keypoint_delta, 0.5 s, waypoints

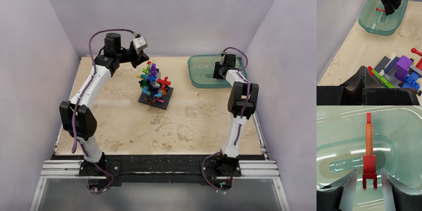R 397 920 732, 11 73 68, 99 -1 -15, 42. L -53 646 623, 84 29 45, 41 19 -89, 0. Camera 954, 0 87 48, 100 0 0

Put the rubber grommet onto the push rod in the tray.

R506505513501498503492499506 L500500500500500500500500500
